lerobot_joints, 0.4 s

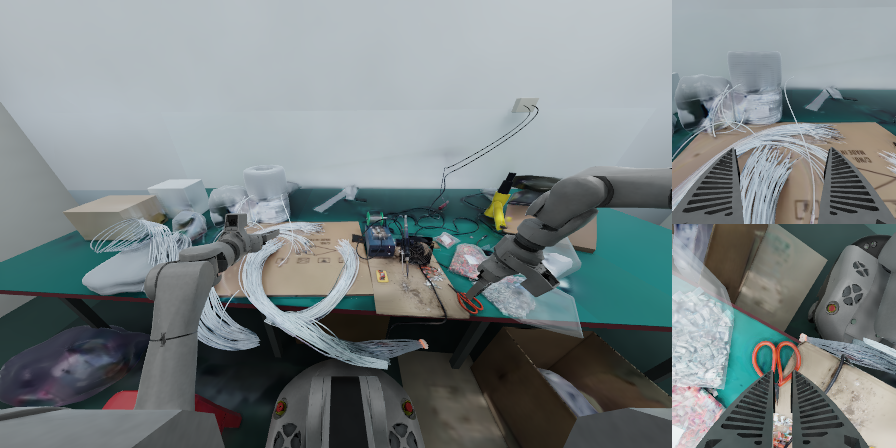R joints 72 -80 -158 -106 -99 59 -12, 302 -421 59, 18 10 -98, -45 89 0, 22. L joints 72 6 -13 -135 -4 64 -10, 499 318 181, 94 1 -35, 1 -100 0, 118. Base. Camera -119 23 573, 86 1 -50, 0 -100 -1
{"right_j1.pos": 71.8, "right_j2.pos": -79.6, "right_j3.pos": -157.9, "right_j4.pos": -105.6, "right_j5.pos": -98.7, "right_j6.pos": 59.4, "right_j7.pos": -12.3, "right_grip.pos": 18, "left_j1.pos": 72.4, "left_j2.pos": 6.1, "left_j3.pos": -13.0, "left_j4.pos": -135.3, "left_j5.pos": -4.0, "left_j6.pos": 63.9, "left_j7.pos": -10.2, "left_grip.pos": 99, "forward.pos": 0.0, "left.pos": 0.0, "turn_left.pos": 0.0}

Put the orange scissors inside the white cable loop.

{"right_j1.pos": 73.2, "right_j2.pos": -78.9, "right_j3.pos": -160.9, "right_j4.pos": -104.7, "right_j5.pos": -99.9, "right_j6.pos": 57.5, "right_j7.pos": -13.5, "right_grip.pos": 19, "left_j1.pos": 72.4, "left_j2.pos": 6.1, "left_j3.pos": -13.0, "left_j4.pos": -135.3, "left_j5.pos": -4.0, "left_j6.pos": 63.9, "left_j7.pos": -10.2, "left_grip.pos": 99, "forward.pos": 0.0, "left.pos": 0.0, "turn_left.pos": 0.0}
